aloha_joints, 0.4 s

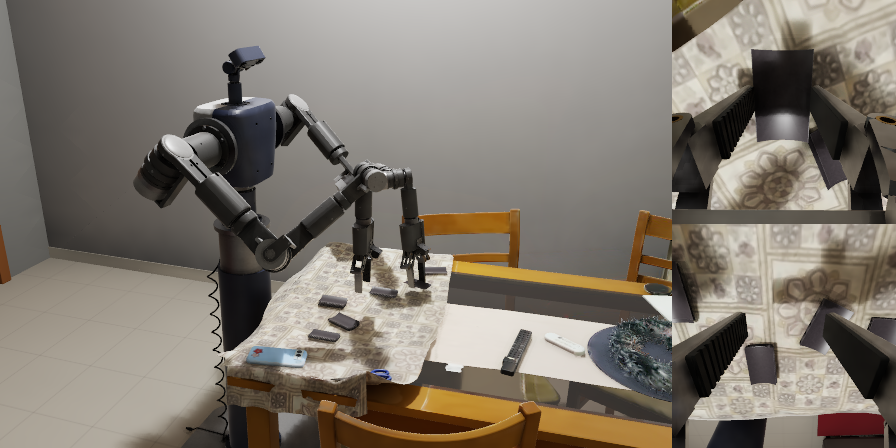R joints -40 86 59 -87 33 126 41, 477 -166 107, 0 1 -100, -1 -100 -1, 64. L joints -140 -106 149 -61 -29 92 -36, 591 39 45, 15 -7 -99, -39 -92 0, 48. Camera 950 -1673 869, -32 88 -34, 94 35 0
[-2.438, -1.851, 2.609, -1.058, -0.510, 1.604, -0.636, 0.64, -0.705, 1.494, 1.028, -1.525, 0.576, 2.203, 0.708, 0.85]

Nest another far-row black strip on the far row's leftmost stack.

[-2.383, -1.756, 2.501, -1.190, -0.412, 1.726, -0.955, 0.58, -0.705, 1.494, 1.028, -1.525, 0.576, 2.203, 0.708, 0.87]
